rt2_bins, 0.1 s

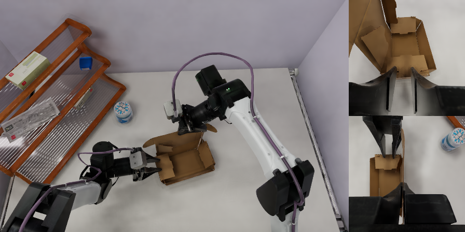R 383 -27 185, -15 75 -64, 97 25 7, 3. L 316 49 71, 17 -97 -17, -99 -17 -2, 30. Camera 58 13 918, 46 -3 -89, -4 -100 1

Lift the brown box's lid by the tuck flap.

0 128 128 128 128 128 128 245 128 128 128 128 128 128 167
